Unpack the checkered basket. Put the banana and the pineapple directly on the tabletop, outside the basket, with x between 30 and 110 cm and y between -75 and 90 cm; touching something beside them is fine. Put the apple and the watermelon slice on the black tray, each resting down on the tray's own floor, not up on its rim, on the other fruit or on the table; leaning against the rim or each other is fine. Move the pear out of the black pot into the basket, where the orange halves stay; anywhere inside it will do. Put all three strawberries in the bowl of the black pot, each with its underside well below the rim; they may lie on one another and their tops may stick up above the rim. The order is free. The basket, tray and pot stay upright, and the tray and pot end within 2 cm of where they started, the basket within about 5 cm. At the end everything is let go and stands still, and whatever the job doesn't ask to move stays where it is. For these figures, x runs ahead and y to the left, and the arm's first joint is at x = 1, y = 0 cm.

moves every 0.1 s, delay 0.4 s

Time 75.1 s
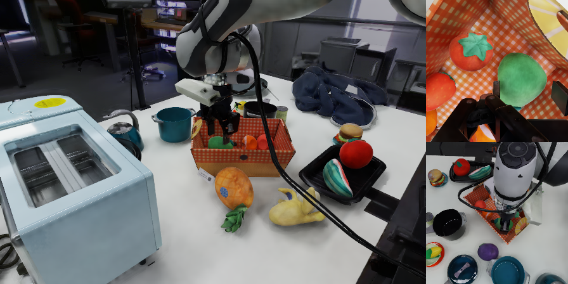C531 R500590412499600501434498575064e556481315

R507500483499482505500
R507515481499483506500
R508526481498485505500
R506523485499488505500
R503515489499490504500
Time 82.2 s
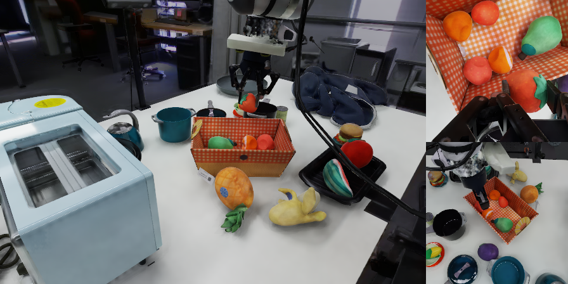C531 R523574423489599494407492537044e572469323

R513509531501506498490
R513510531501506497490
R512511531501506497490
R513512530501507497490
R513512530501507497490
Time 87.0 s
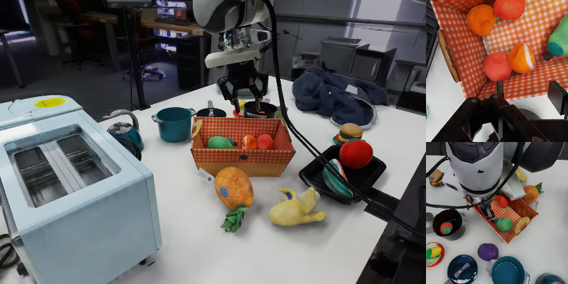C531 R520579417524596487408527528056e562482326

R498504485499498498500
R500507485499498499500
R497509479499497498500
R497505487
R501506495
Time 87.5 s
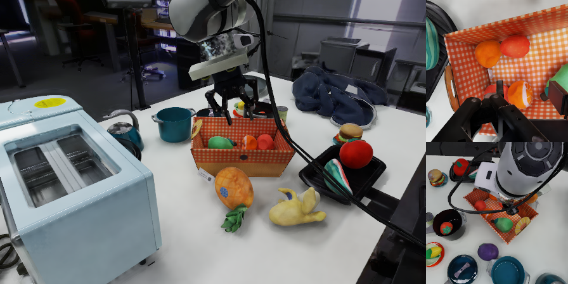C531 R516579404532593484408535518056e559480320

R505507497
R503509494
R501508493
R502506495
R502506496
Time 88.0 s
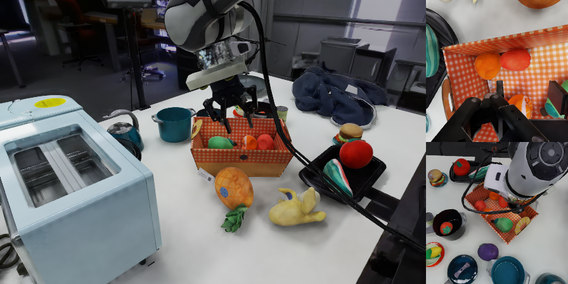C531 R516583399534593484408537515056e559479318

R502506496
R501505495
R501503497
hold
hold
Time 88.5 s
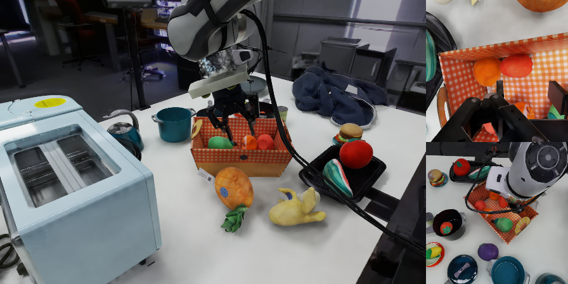C531 R516587396534593484408537515056e559479317

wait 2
R505512497
R509524495
R507522496
R505517498
R504512497
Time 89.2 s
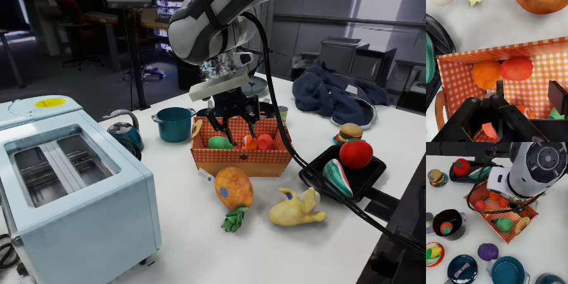C531 R517588395534593484408536515056e559479317

R507517497
R504515498
R502510499
R502507499
R503508499
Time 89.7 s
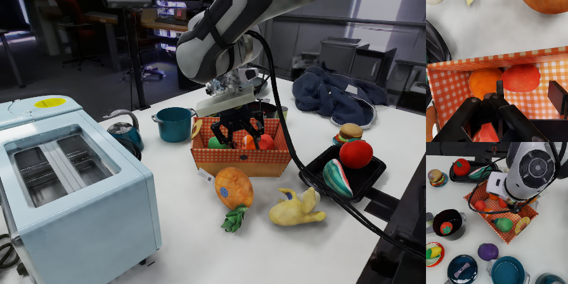C531 R521599393534593484408536515056e558480316

R502509499
R502508500
R502508500
R502505500
R501503500499499500460
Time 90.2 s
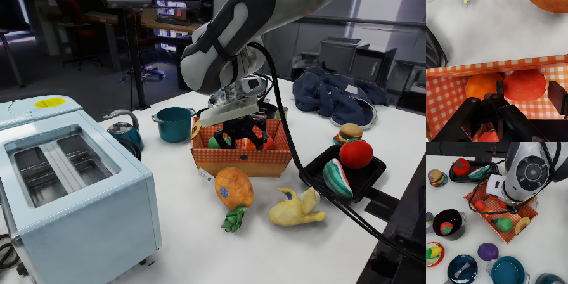C531 R522603392534593484408536515056e557480317

R500502500499499500460
R500502500500500500460
R500502500500500500460
R500501500500500500460
R500501500500500500460
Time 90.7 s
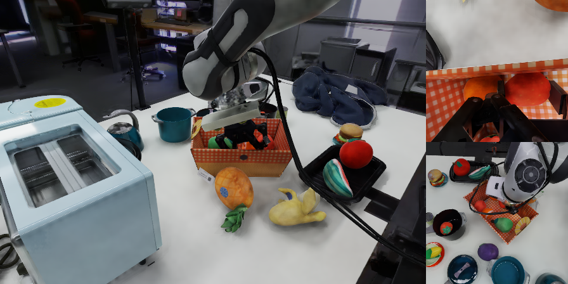C531 R523605392534593484408536515045e557481317

hold
R495483505
R489466510
R487452513
R489453512
R490459512
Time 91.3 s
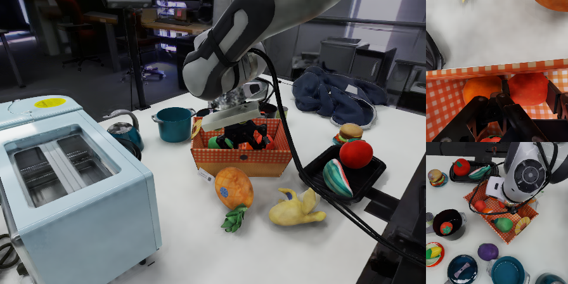C531 R522604393534593484408536515045e557481317

R488459512
R493474507
R500492502
R503505500
R500502501
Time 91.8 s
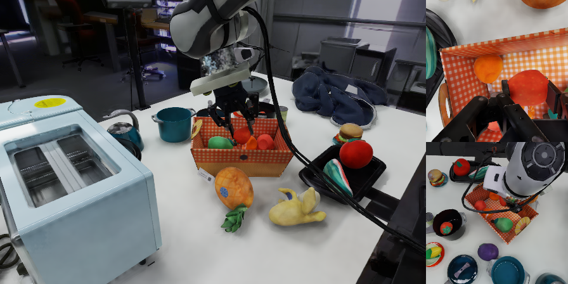C531 R515581399533593484408536515045e560479318

R500497501
R501498500
hold
hold
hold
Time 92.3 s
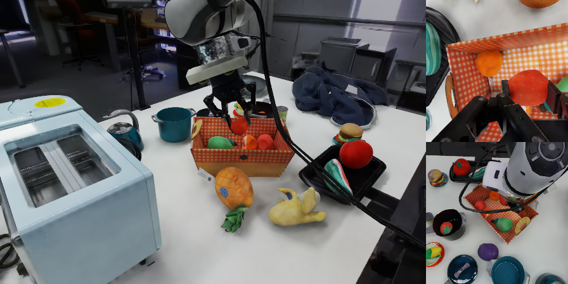C531 R515579400534593484408536515045e560479319

R505498513502503502490
R510497527503505504490
R514496536503506506490
R513497535503506505490
R510497532503506504490
R509498532503506504490
R511498535503506505490
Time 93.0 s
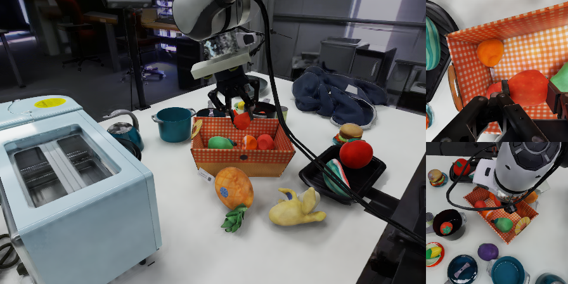C531 R519578409529595485408532522045e562479322

R511497535504506505490
R510498533504506505490
R510497533503506505490
R511497534503506505490
R511497535503506505490
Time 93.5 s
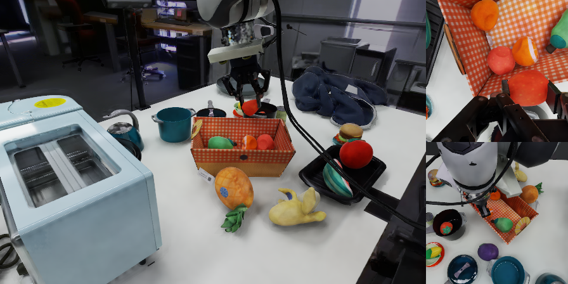C531 R525576426520597489409522534045e566481330

R509504532504506505490
R508511531504507505490
R507524524504508506490
R504531518504508506490
R501533509504506505490
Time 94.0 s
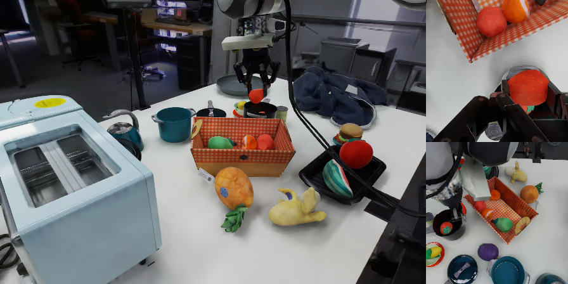C531 R532574443510599493412512546045e569485338

R498528503503504503490
R498521501502502503490
R499511501
R500510501
R499511501
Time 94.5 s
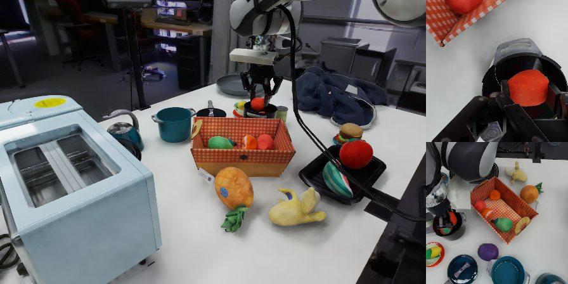C531 R534588451502600499418502557045e570490342

R498513501
R499511502
R499507502
R499507502
R499509501
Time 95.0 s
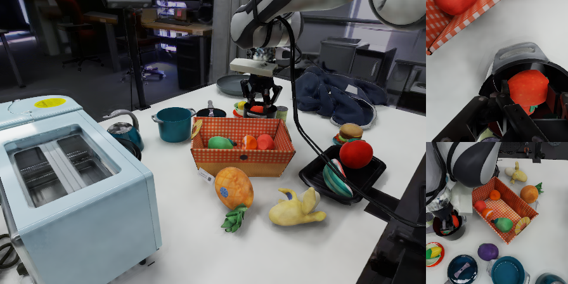C531 R534594450500600500418500557045e570491342

R499509501
R499505501
R499502502
R499501501500500500514
R499501501500500500512
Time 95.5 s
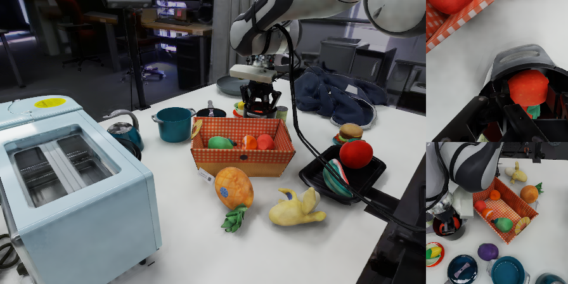C531 R534598450500600500418500557045e569493343

R500502501500500500512
R499501501500500500507
hold
hold
hold
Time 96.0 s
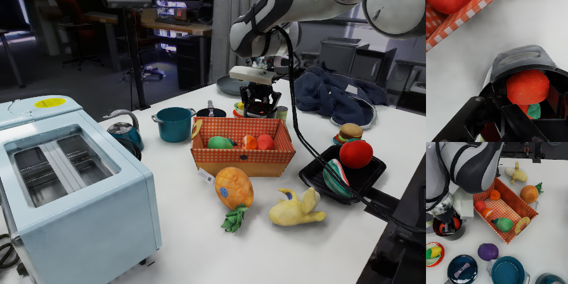C531 R534598451500600500418500557057e569493343

hold
R500478500500501500500
R500455500501502500500
R501442497503509501500
R502448494505515501500
R502466492507517500500
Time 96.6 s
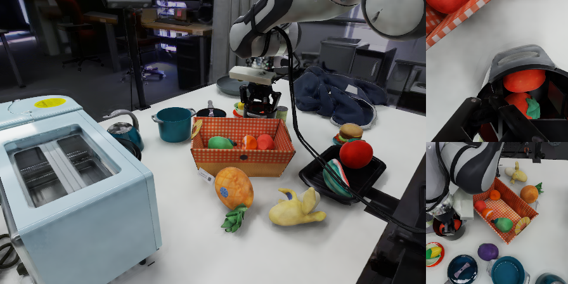C531 R533597451500600500418500558057e569491341

R500472492508517500500
R501478487507517500505
R502482485507517500505
R501493482507516501500
R500501479508516501500
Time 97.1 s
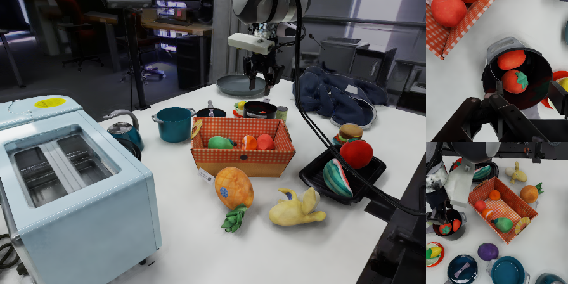C531 R533573450499600510435492576057e571479333

R501510476507517500500
R500512475508517500500
R500512475507517501500
R502512476508517501500
R502511476507517501500
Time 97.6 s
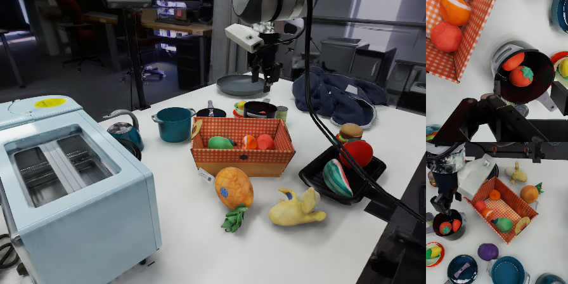C531 R532570441502598522462481590062e569470320

R499512475507517500500
R500513475507517500500
R501513477508517500500
R501513477508517501500
R501512477508517501500
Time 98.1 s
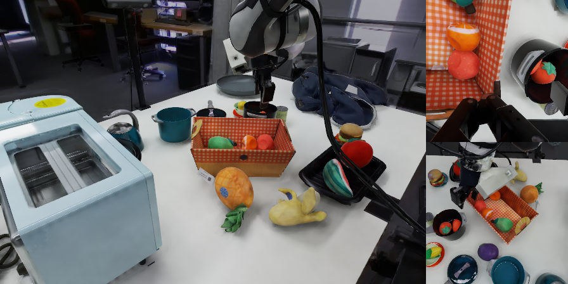C531 R531576429508595532492469595062e564468306

R500511478507515501500
R500509481506513500500
R501507486504511500500
R502503493502506500500
R502502494502504500500
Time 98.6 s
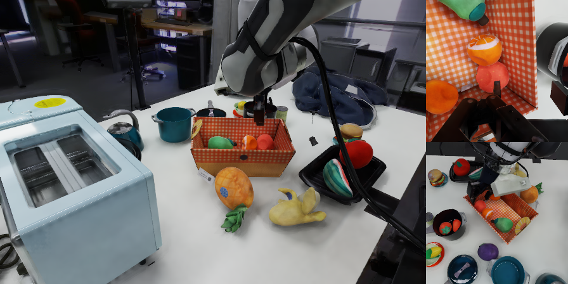C531 R531583417518590540521457588062e557473293

R502502494502505501500
R501504491503505500500
R500504492502505500500
R502502493502505500500
R501502494502505500500
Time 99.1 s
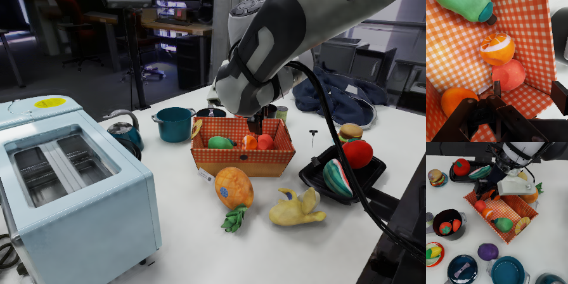C531 R531585412522588542533453582062e552477286

R501502494502504500500e493512486
R501502496e494511489
R502500498
R502499500
R502499500
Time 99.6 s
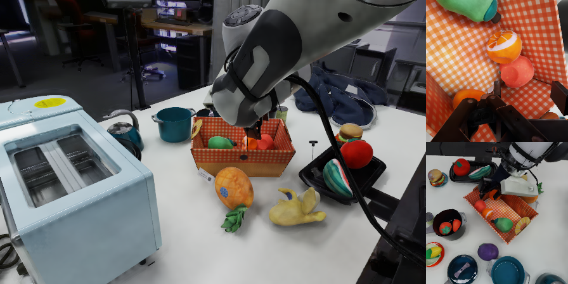C531 R530587409525587543540450577062e550480282

hold
hold
hold
R505511505
R510521511
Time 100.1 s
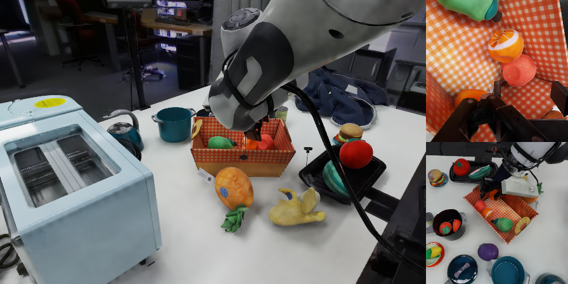C531 R531588408526587543540450577062e549483281

R508519512
R505516512
R500513507
R504517508e492515507
R505513509e492514506
R501510506
R500508504
